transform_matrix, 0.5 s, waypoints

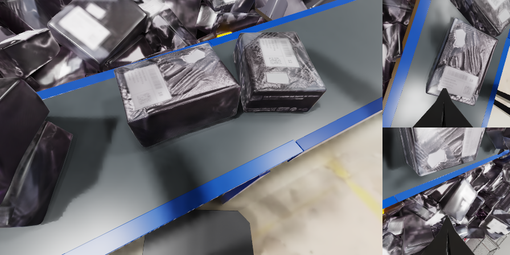R 727 -69 315, 1 67 -74, -36 69 62, 0. L 657 201 323, 12 -42 -90, -71 -67 22, 0. Base. Camera 217 26 469, 50 2 -87, 2 -100 -1
right matrix: -0.932 -0.363 0.010 0.727 -0.263 0.695 0.669 -0.069 -0.250 0.621 -0.743 0.315; gripper: 0.000
left matrix: 0.698 -0.705 0.122 0.657 -0.608 -0.675 -0.419 0.201 0.378 0.218 -0.900 0.323; gripper: 0.000
base: 0.000 0.000 0.000

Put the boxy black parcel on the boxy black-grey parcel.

right matrix: -0.932 -0.362 0.011 0.728 -0.262 0.696 0.669 -0.069 -0.250 0.620 -0.743 0.315
left matrix: 0.699 -0.704 0.124 0.657 -0.607 -0.676 -0.419 0.201 0.379 0.218 -0.900 0.323
base: 0.004 -0.015 -0.048
